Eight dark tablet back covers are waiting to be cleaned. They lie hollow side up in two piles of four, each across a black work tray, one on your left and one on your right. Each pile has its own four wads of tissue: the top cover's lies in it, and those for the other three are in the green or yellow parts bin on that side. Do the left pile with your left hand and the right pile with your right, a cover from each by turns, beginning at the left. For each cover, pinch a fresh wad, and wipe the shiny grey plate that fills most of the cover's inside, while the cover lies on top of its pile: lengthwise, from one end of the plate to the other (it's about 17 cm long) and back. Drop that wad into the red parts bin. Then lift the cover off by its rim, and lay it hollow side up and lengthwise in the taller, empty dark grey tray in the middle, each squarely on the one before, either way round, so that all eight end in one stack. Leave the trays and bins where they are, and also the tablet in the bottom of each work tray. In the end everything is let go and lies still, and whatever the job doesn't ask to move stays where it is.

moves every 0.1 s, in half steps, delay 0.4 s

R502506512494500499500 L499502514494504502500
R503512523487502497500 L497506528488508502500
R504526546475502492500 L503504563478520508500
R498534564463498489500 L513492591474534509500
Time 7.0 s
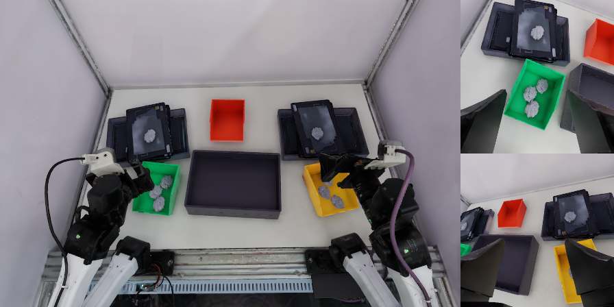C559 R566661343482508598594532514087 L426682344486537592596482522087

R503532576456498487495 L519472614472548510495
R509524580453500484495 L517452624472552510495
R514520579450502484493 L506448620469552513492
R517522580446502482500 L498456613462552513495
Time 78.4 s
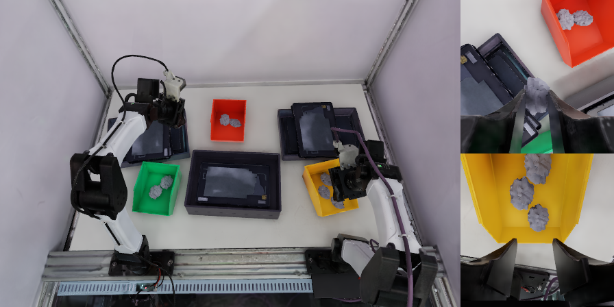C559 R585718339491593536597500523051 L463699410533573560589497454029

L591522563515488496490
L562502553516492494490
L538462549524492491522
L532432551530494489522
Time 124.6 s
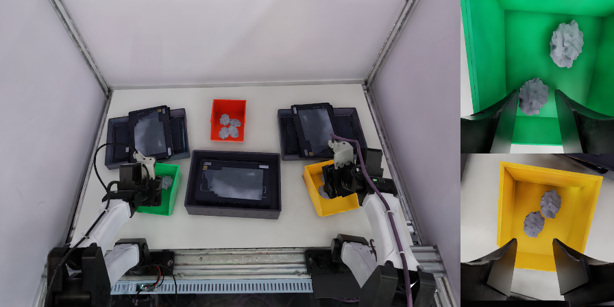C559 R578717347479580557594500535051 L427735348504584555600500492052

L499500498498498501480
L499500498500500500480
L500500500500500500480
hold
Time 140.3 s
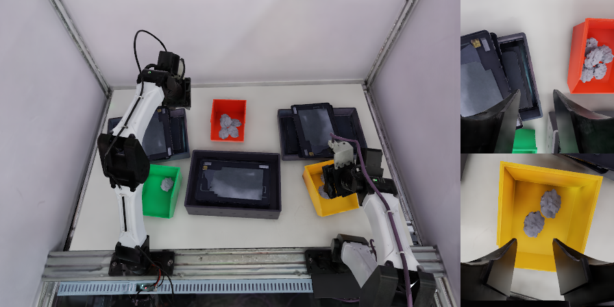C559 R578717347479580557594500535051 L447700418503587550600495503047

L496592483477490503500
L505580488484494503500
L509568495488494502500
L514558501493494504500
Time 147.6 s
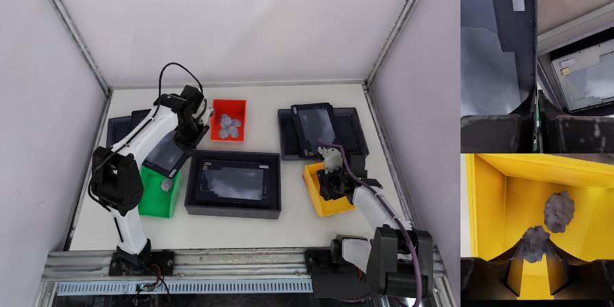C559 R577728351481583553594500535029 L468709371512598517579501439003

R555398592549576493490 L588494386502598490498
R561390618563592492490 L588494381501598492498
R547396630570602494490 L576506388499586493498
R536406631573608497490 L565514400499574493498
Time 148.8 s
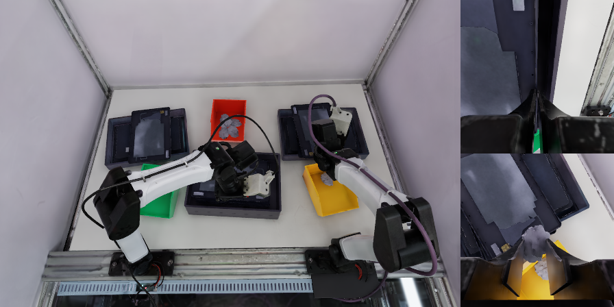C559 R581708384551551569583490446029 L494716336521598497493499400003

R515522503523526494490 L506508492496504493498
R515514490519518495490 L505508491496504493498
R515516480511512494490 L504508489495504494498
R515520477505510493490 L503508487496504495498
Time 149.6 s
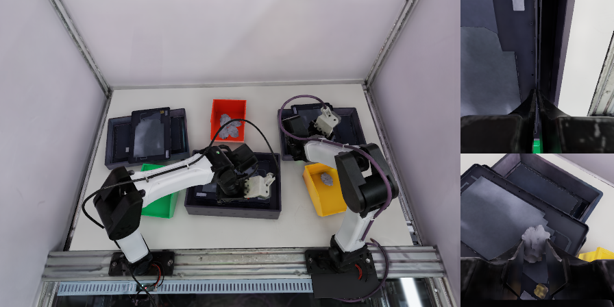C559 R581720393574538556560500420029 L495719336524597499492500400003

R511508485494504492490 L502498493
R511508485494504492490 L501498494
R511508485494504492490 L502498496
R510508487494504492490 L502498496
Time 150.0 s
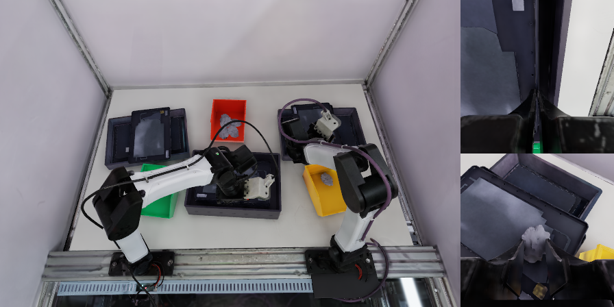C559 R581720393575536556559503419029 L495720336525597498490500400003

R510508487494504492490 L502498496
R510508487492502494490 L502498496
R510508487492502494490 L502498496
R510508490491502495490
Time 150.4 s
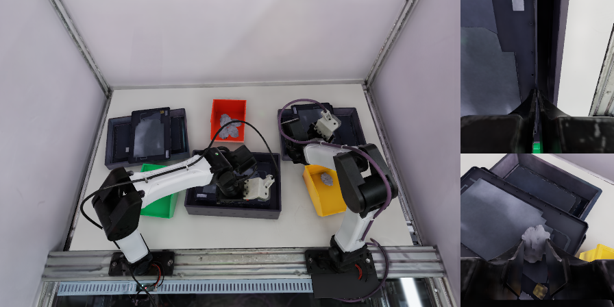C559 R581720393575535556559503419029 L495720336525597498490500401003

R508508491493502495490
R506508492492500496490 L497500503
R504508492493500498490 L497500503
R502508493493498498490 L497498503
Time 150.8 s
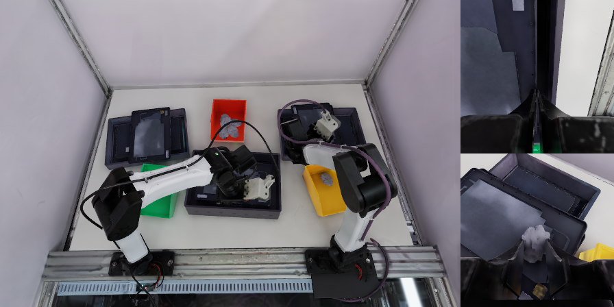C559 R581720393576534556558503419029 L496719335526596496489498401003

R502508493493498498490 L497500503
R502506493493498498490 L498500504
R502506493493498498490 L497500503
R502506493493498498490 L497500503
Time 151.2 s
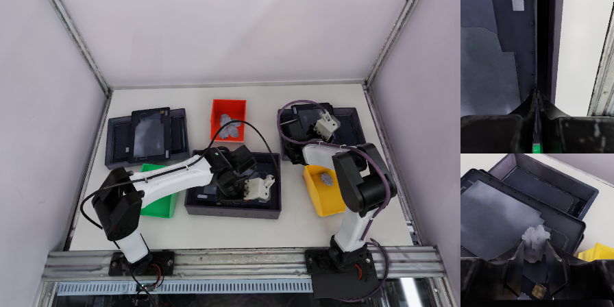C559 R582720392576533555558502418029 L496719335526596496489498401003

R502506493494498499490 L497500503
R502506493493498498490 L497500503
R501506494494498499490 L497500503
R502506493494498499490 L497500503
R501506494494498499490 L498500504
R501506494494498499490 L497500503
R501506494494498499490
R501506494494498499490 L497500503501498502514
R501506494494498499490 L497500503501498502512
R501506494494498499490 L498500504501500502511
R501506494494498499490
R501506494494498499490
R502506496494498499490
R501506494
R501506494
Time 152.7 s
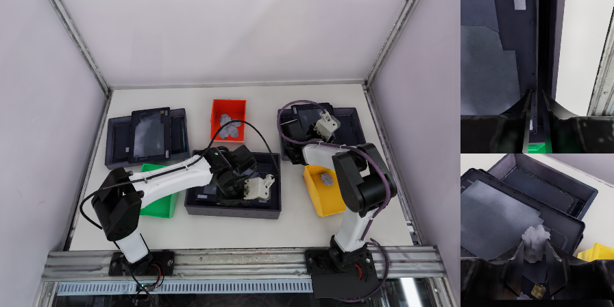C559 R582720392576534555558502418029 L496719335526597496490499400014

R501498502 L500486500
R500492510 L500474500
R499492530 L497444503502498499500
R498492551 L498416507505496496500
R496492571 L466414518508476491506
R494492588508500506490 L432422528511458485506
R490488601515500511490 L385452540512430480512
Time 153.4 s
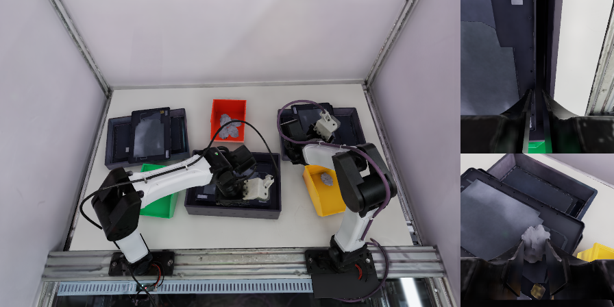C559 R582720392577534554558499419029 L495718335524597495490498401014

R485488611520498518490 L358482545512412477508
R480488615522496521490 L353506548514402476513
R475488617523494522490 L367510558518398472508
R470488621525492524490 L376506566523398468513
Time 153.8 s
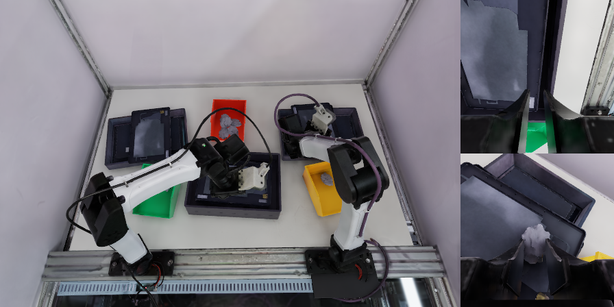C559 R584721397581532550556486418029 L488705339532595505505504400022

R467488623526492525490 L378502572524398467508
R465488625526490525490 L376502573524400467513
R464490623527490527490 L375504575524404467508
R463490621526488525490 L405528568520426473509
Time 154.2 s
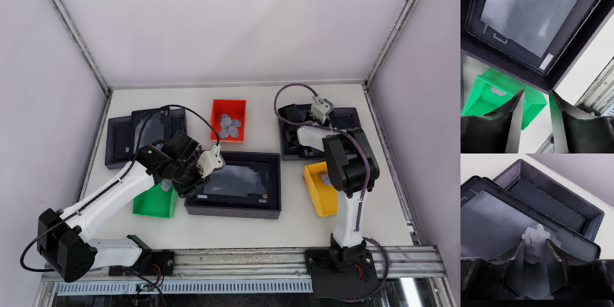C559 R585721407583531547554482417029 L462706344532590528554507416036

R463490621526488525490 L436550561513446479500
R462490620524488526490 L482560551509474485500
R463490616524488526490 L504558546507490489500
R465492599524486526490 L512534539508496491500
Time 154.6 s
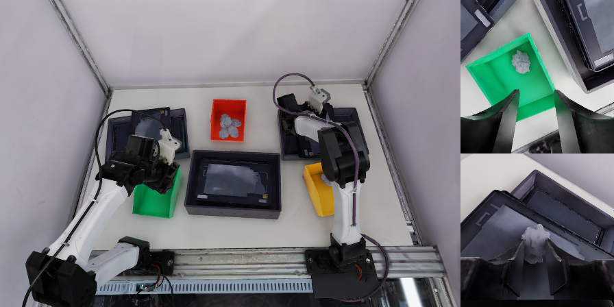C559 R585721418583531546552483417029 L439707351521583552590505456050

R467492582524486526490 L511514535509498492500
R467494558523486525490 L509500529511498491500
R469494547524488526490 L509500524509498492500
R471494524526488525490 L508502519505500493500
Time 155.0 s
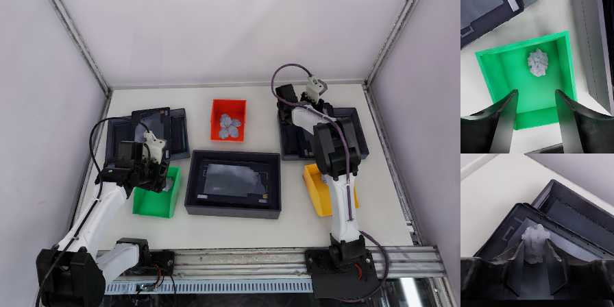C559 R584721428583531546552483416029 L435717354517583553594502466052

R471496503526488525490 L508504516505500493500
R473496480524488526490 L509504514503500495500
R477496462516488523490 L505504509
R481498451511488520490 L504502505
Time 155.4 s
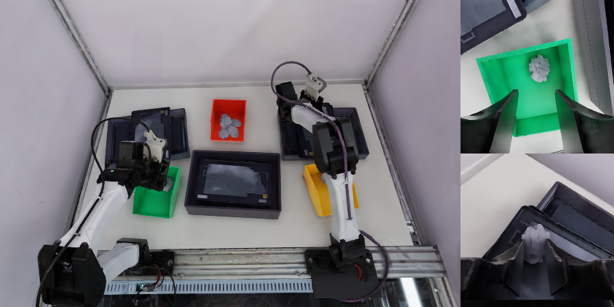C559 R584721429583531546553483417029 L436717356518581555594502467052

R481498446510490515490
R480496441509490514490
R480496441507492512490
R482496440506492511490
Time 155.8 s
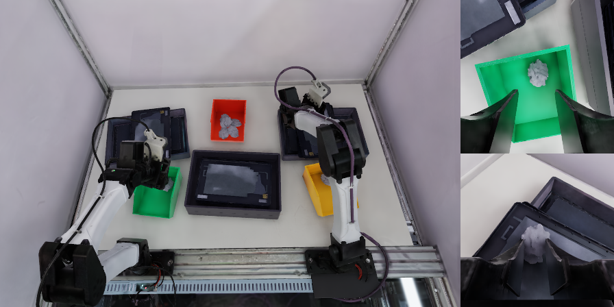C559 R584721422581532550554493416029 L437717358520580557594500467052

R484498440506492511490
R485496437506494511490
R488496435506494511490
R488496435508496509490
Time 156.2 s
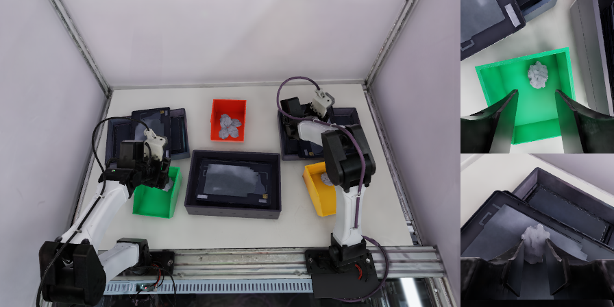C559 R584721410580533551556495417029 L437717358520580557594500467052

R491496432506496508490
R490500438506496508490
R491504442506496508490
R490508456506496508490
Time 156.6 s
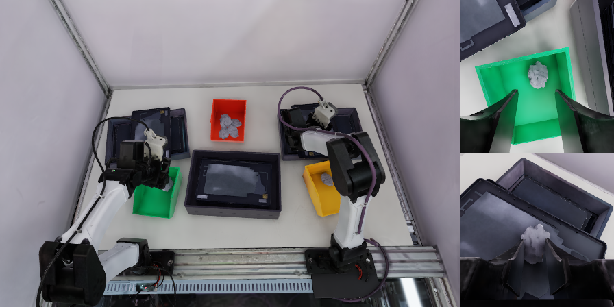C559 R584721400579533552556495418029 L437717358520580557594500467052

R490512469505496509490
R489510486504496507490
R489510493502496509490
R488510495499494508490
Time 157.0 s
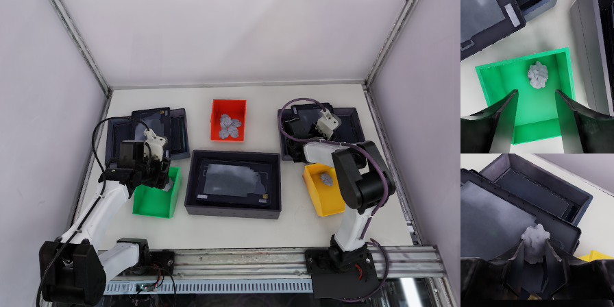C559 R585721390579532552556497417029 L437717358520580557594500467052

R488510495498494507490
R488510495498494507490
R489510496498494507490
R488510495498494507490
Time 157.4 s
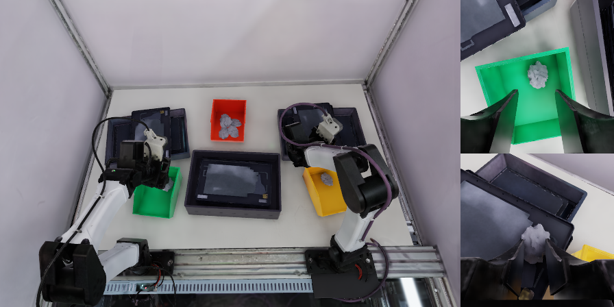C559 R585721389579532553556499417029 L437717358520580557594500467052

R488510495498494507490
R488510495498494507490
R487494506499494506490
R484478516501494504490
R479444538503492500490
R473410561505492496490
R450388588512482498490
R428374611522474505490
R398388612522456511490
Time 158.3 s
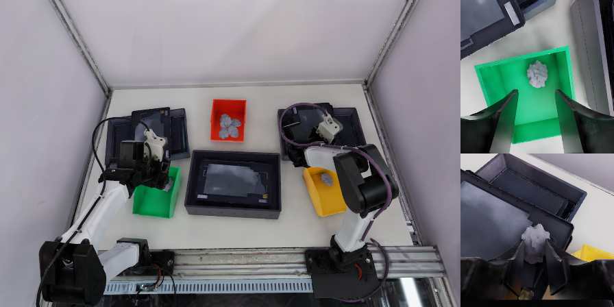C559 R585720389579532551556493418029 L437717358520580557594500467052

R371404614518440516490
R340416614512422521490
R317416612509410524490
R293410611508398525490
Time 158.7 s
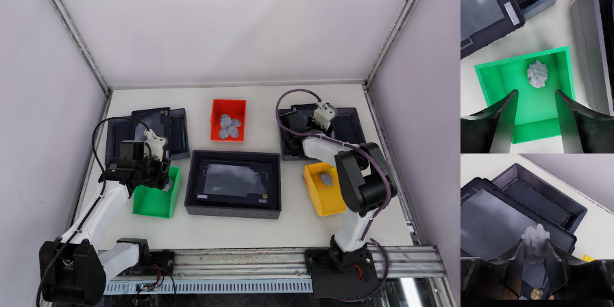C559 R580711397576531556562487423029 L437717358520580557594500467052

R277404606506390526490
R270398602506386529490
R267392594504386530490
R276388586503390529490
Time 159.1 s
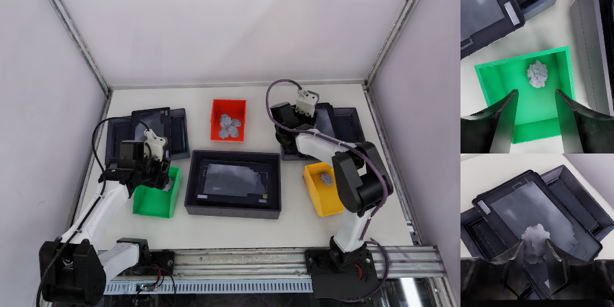C559 R558708407547543577588483456029 L437717358520580557594500467052

R282384581504394527490
R297398587512408527490
R309414593519422526490
R329462582519442523490
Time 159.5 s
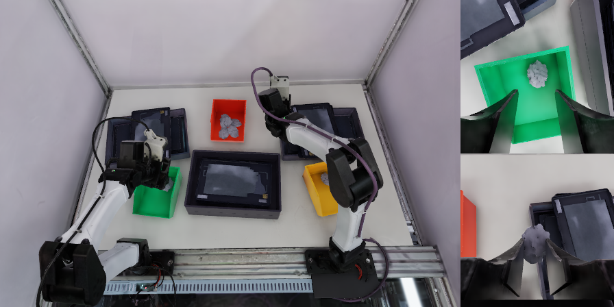C559 R534704418509553584599488497029 L437717358520580557594500467052

R344498569518458522490
R374506545515470519490
R396488534518478519490
R425440531523484522522
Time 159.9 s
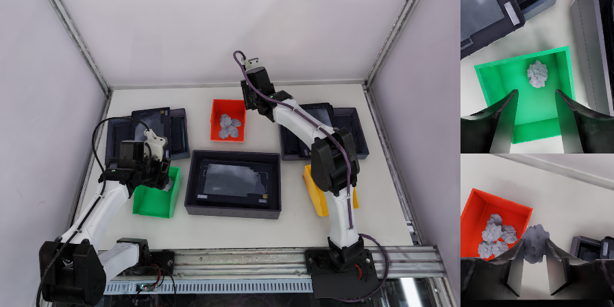C559 R511703431478557579595495531029 L437717358520580557594500467052

R440398537532488526522
R449374542536490528519
R452374542536492528500
R453378541536492528500
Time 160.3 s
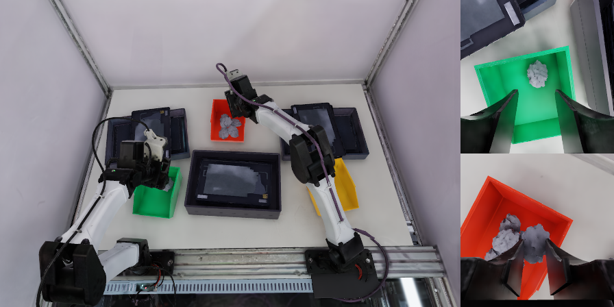C559 R501722431473566570592495540030 L437717358520580557594500467052

R452378539534492529500
R455382540533494527500
R461394535530494524500
R470414527527496520500
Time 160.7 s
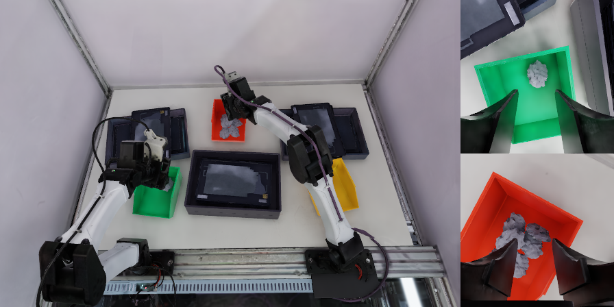C559 R500721431472565570591495541049 L437717358520580557594500467052

R478438518520498515500
R486454511515500511500
R491468508511500507500
R498488504505502503500
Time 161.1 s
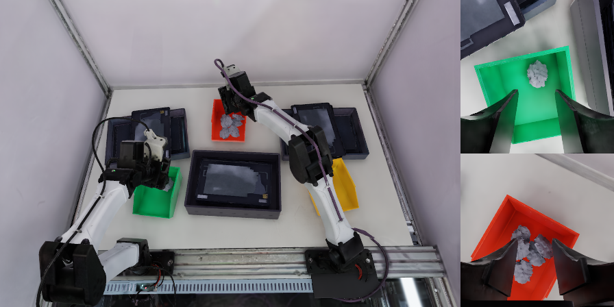C559 R496713435465557574590499543049 L437717358520580557594500467052

R503506500
R506518498
R506524495495502497500
R506520498495502497500
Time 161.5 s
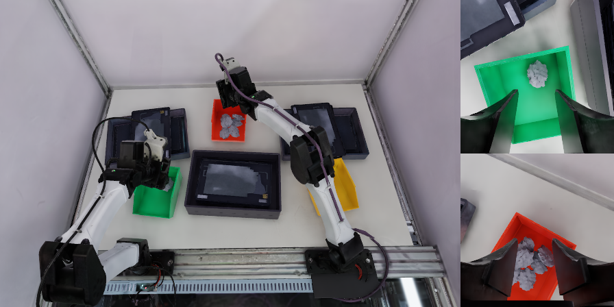C559 R494704437462548579590500544049 L437717358520580557594500467052

R504514499
R504510499
R503510497
R503510497
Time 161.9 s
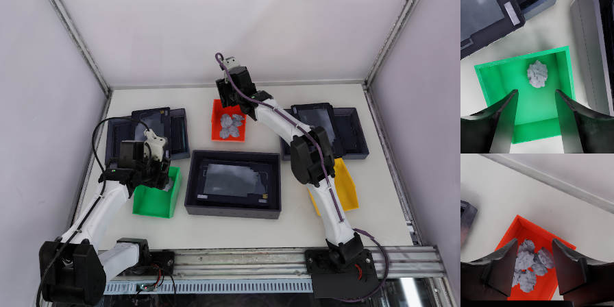C559 R494705437462549578590500544049 L437717358520580557594500467052

R503510497
R503510497
R502508499
R502506499
R501506502
R501504502
hold
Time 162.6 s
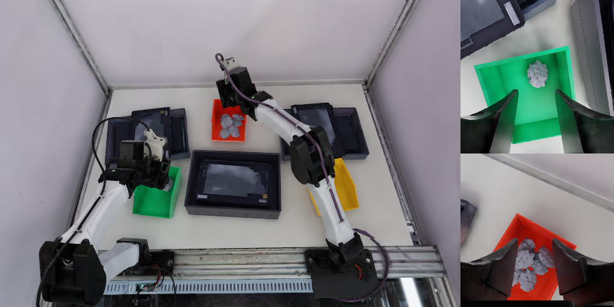C559 R494706436462550578590500544049 L437717358520580557594500467052

hold
R509488498
R516474494
R541440484
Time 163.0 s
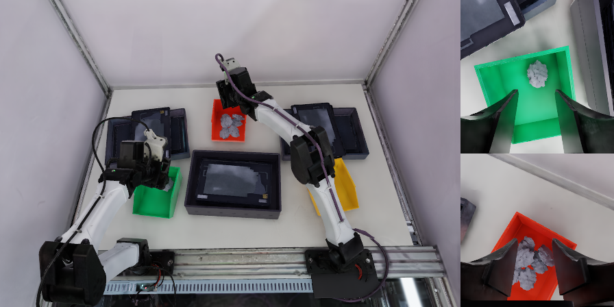C559 R494706436462551578590500544049 L437717358520580557594500467052

R562404472499500498500
R591396459490504498500
R614396455485510497500
R638452444467516491500
R652516429447520486500
R658568419431522482500
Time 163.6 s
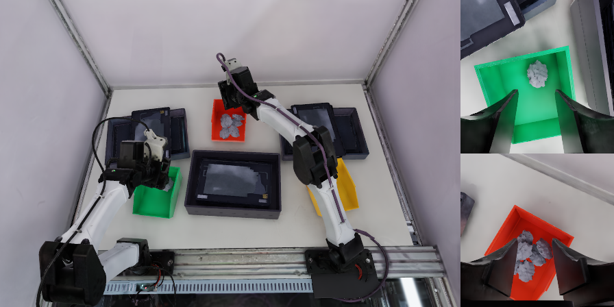C559 R501698433465553577591500542049 L437717358520580557594500467052

R661592409421524482500
R661586403421526482500
R657570404423526486500
R648568409426526486495
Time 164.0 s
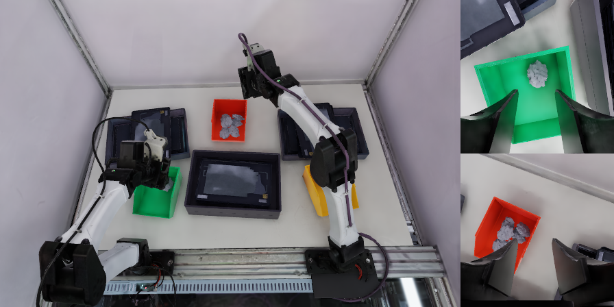C559 R520692427475565572595501532049 L437717358520580557594500467052

R641580410425524487495
R607606419427518487495
R576620429431512492500
R534610446447504495500
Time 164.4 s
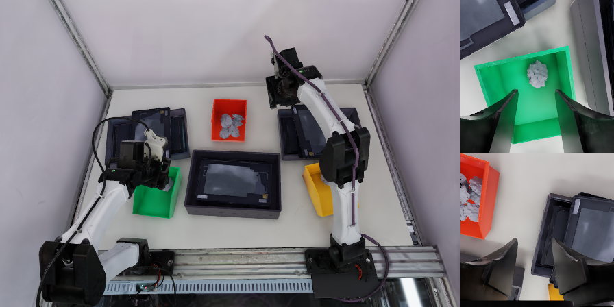C559 R546700417491586550599501517048 L437717358520580557594500467052

R508592462459500497500
R491564474474498500500
R486544480484498503500
R482534484490498503500
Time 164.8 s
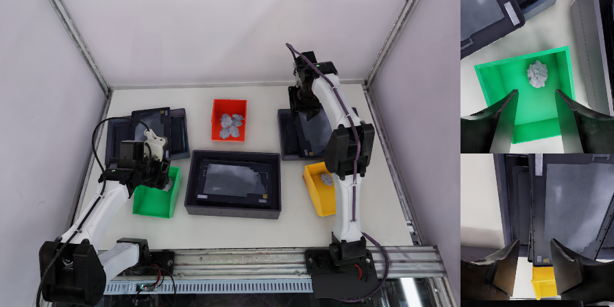C559 R561716409501598521600498506044 L437717358520580557594500467052

R479536484490498503500
R482532484490498503500
R485526489493498504500
R491522489493498504500
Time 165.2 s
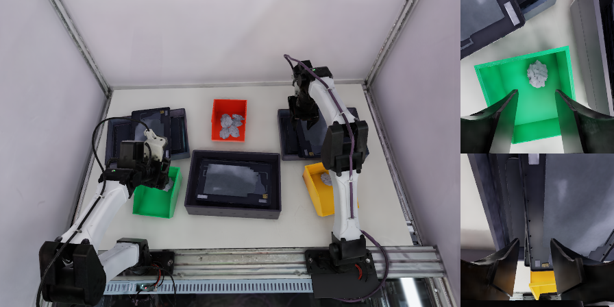C559 R561720407501599516600498506044 L437717358520580557594500467052

R493522488493500504500
R494520487493500504500
R494520487493500504500
R494514489493498504500
